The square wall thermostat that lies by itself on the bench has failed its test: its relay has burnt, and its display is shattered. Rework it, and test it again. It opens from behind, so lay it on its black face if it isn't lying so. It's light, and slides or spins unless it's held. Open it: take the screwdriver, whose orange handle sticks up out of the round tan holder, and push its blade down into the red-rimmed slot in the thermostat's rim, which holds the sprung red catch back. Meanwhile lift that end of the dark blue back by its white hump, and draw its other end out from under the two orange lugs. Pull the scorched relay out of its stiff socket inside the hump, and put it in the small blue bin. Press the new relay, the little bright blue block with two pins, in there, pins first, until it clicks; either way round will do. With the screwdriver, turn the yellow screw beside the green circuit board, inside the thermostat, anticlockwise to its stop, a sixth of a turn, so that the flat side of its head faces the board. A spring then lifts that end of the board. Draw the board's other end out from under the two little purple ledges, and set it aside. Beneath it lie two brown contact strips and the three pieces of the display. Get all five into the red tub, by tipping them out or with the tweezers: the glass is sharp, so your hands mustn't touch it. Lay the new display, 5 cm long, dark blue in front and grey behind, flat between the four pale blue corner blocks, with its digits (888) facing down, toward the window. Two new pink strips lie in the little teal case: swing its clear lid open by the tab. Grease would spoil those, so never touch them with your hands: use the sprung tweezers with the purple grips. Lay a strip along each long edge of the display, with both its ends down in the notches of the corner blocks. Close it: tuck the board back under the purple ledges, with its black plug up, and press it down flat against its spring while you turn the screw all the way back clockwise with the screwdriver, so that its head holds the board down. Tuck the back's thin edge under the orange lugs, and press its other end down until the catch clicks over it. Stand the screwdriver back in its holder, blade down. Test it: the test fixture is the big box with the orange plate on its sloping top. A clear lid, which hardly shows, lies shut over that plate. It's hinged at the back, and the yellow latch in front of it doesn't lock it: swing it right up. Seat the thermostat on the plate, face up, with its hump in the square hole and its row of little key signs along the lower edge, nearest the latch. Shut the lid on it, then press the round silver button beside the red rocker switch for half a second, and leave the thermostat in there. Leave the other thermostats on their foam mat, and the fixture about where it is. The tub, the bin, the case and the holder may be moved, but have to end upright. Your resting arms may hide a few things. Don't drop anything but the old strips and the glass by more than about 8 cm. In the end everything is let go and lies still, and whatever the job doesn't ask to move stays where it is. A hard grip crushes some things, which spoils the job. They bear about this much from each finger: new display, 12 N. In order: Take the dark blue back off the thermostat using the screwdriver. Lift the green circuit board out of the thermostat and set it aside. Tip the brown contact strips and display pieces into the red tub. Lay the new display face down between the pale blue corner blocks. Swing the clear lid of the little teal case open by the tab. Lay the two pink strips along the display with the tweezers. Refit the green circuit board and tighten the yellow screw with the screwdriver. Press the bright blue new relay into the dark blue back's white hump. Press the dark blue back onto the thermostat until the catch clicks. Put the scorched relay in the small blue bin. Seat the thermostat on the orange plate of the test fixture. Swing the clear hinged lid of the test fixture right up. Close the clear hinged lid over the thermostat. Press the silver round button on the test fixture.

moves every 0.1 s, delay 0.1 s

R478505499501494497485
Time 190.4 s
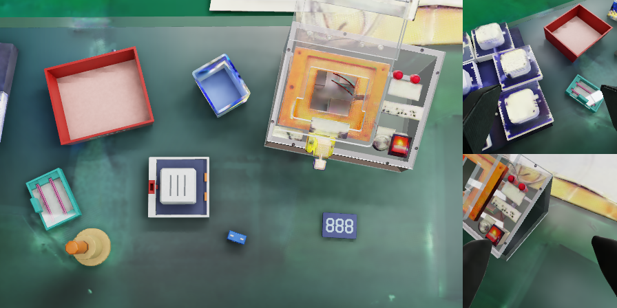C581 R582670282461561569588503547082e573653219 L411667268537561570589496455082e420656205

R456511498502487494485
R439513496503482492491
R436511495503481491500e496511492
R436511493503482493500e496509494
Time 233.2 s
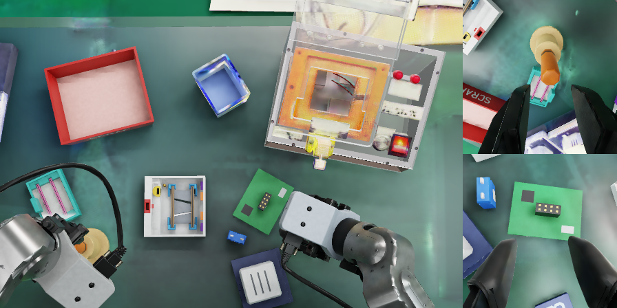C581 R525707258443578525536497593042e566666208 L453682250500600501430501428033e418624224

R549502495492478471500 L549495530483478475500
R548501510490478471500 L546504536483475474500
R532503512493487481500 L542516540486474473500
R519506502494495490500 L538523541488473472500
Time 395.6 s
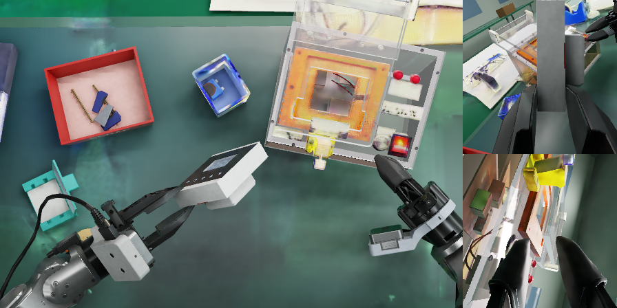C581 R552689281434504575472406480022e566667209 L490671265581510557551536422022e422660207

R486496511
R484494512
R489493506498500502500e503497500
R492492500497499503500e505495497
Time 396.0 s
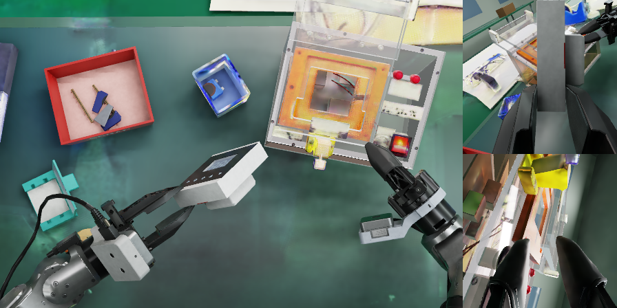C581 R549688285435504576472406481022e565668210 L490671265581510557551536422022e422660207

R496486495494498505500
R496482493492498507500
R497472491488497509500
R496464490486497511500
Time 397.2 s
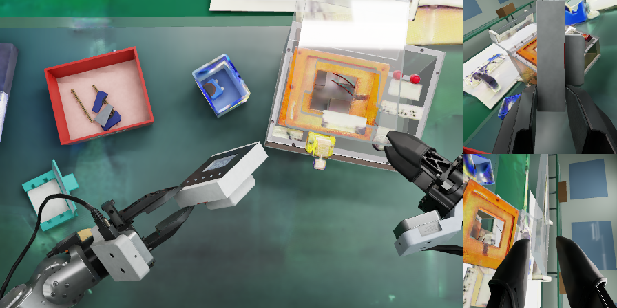C581 R547659281427522565498405530022e577644207 L490671265581510558551537422022e423661209

R504453518482504516500 L540475526529498523490
R506456520482505516500 L547484527529495525490
R508457524483506516500 L552496529528492525490
R509459526482507516500 L552504529529490526490
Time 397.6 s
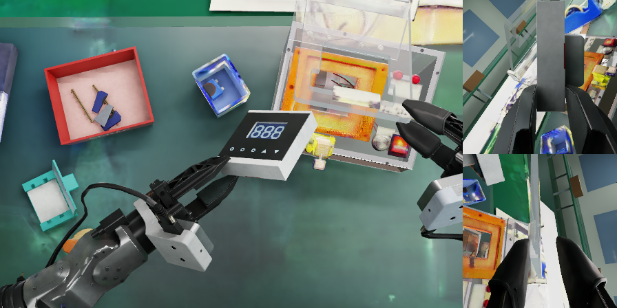C581 R547646287425526561512414550022e578631213 L506660273579505561540571442022e432666224

R511467528480507515500 L549514530530488525490
R511476529477507513500 L545520531532487525490
R512483532475508511500 L533526527534488523490
R513487534474508509500 L523528523537488521490
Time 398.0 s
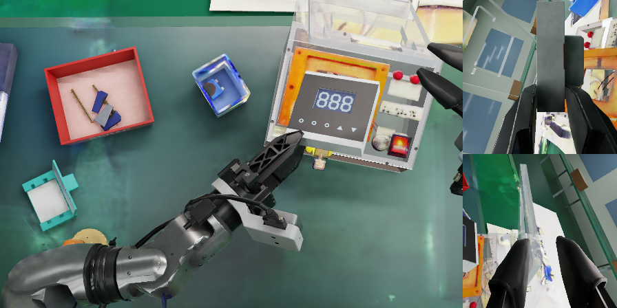C581 R548631296424523560528428563022e576631223 L525663281572501569523594475022e450668239

R513495531477508507500 L507538521534490517490e526508496
R513501526480508505500 L500542519531492514490
R511505516486506502500 L495529514521495509490
R507504510491504501500 L497513507511498506490
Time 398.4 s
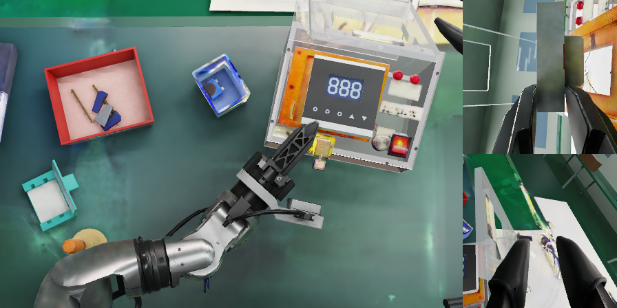C581 R551626305425530559538446575022e570630236 L529677288566487574506599511022e459670239

R504504504496502501500 L498499502506499502490
R500501502 L501496500504500500490
R499499501 L500495500504499500490
R498497501 L500495501504499500490
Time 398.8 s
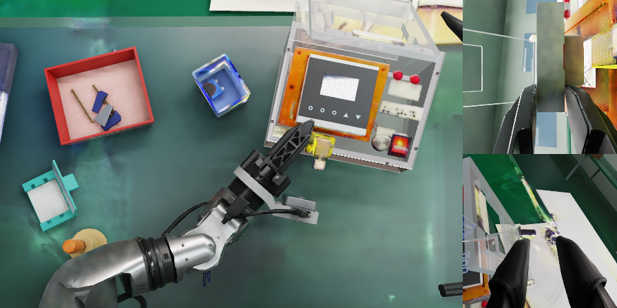C581 R553628306427533560541451577022e569629238 L529679289566486574504599516022e461671238

R498497501 L500496500503500500490
R499497501 L501497500
R499497500
hold
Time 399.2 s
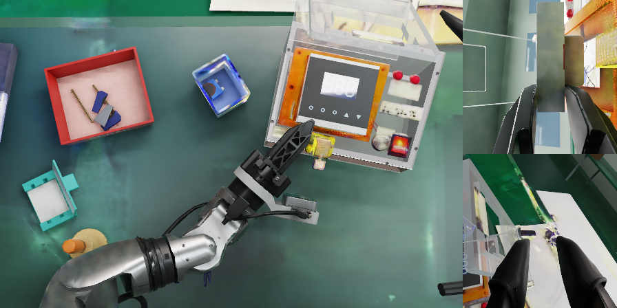C581 R552628307426532560541451577022e569629238 L529679289565484574504598518022e461671238

hold
hold
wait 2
R508499492503499498500
R516498483505498497500
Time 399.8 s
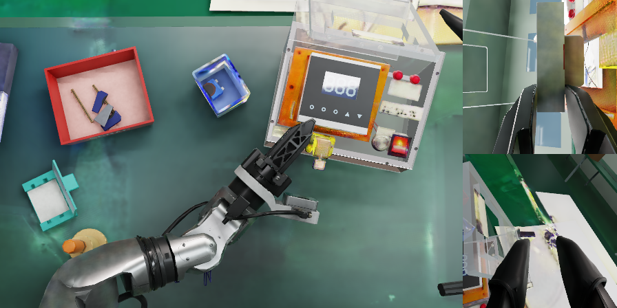C581 R553627306426532560541451577022e569629237 L529678289566484574504598519022e461671239

R513502475510497496500
R505505472513495496500
R495506471517493495500
R490500472520492496500
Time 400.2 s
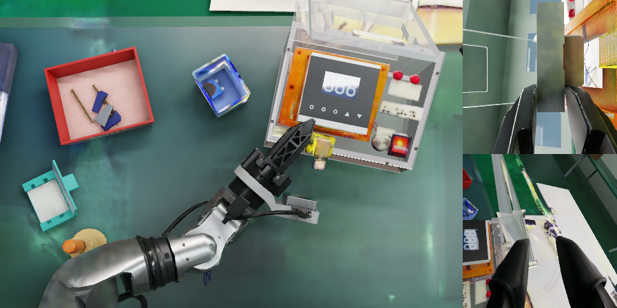C581 R558633298428533561536443574022e574631229 L529678289565484574504598519022e461671239

R491494481516494498500
R492485491511496501500
R489488503507498502500
R486500508
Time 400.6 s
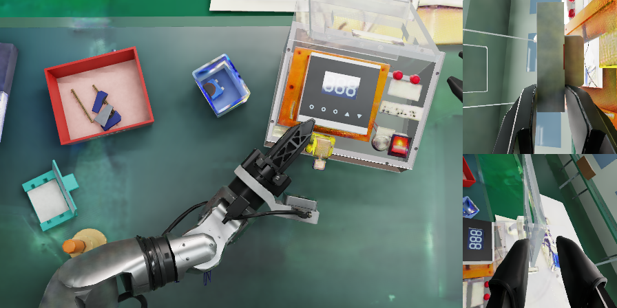C581 R555633293425527561529432567022e576631221 L529678289565484574504598519022e461671239

R482508512
R483513512
R490506514495502501500
R497499514492503502500
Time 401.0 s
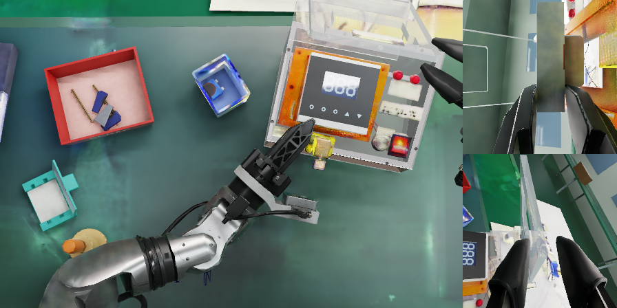C581 R549634297424525560529431566022e576633224 L529678289565484574504598519022e461671239

R503495517489504503500
R507496518488505504500
R508497519488506504500
R508498518487506504500
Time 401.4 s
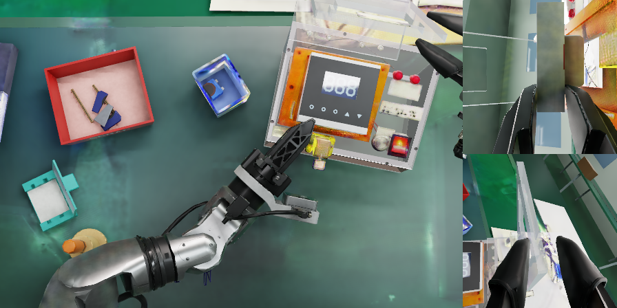C581 R548630302424527559533438571022e573633231 L529678289565484574504598519022e461671239

R508499517487505503500
R508500517487505503500
R507503511491504502500
R506506506495503501500
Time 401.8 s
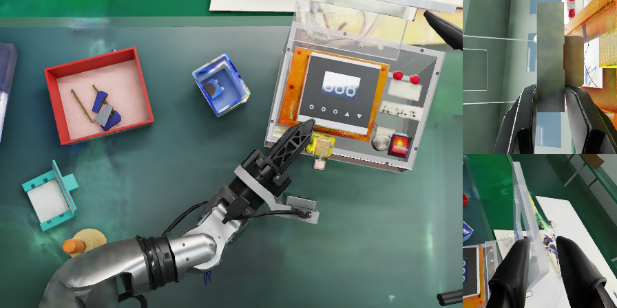C581 R549628307425530559539448576022e569631238 L529678289566484574504598519022e461671239

R504506502497502499500
R502504501
R501503500
R500502500
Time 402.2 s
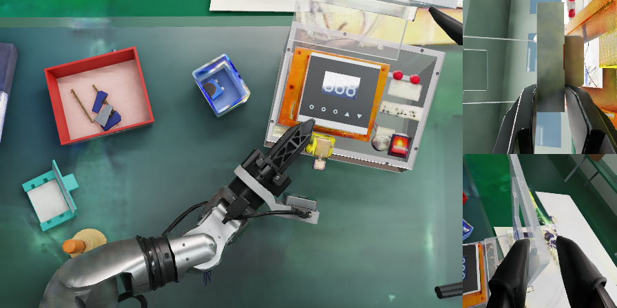C581 R550629308426532560541450577022e569630239 L529678289566484574504598519022e461671239

hold
hold
hold
hold
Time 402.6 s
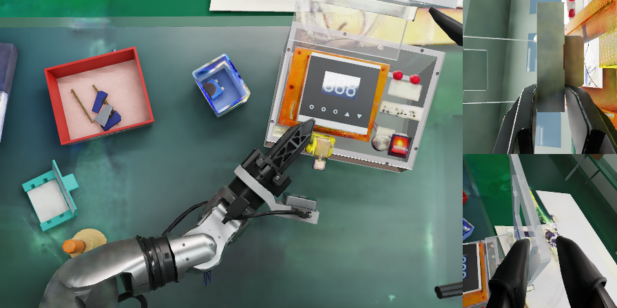C581 R550629308427533560541451577022e569630239 L529678289566484574504598519022e461671239

hold
L501502499501499501490
L501504498
L501509501
L500512503
L501515505
L499515506
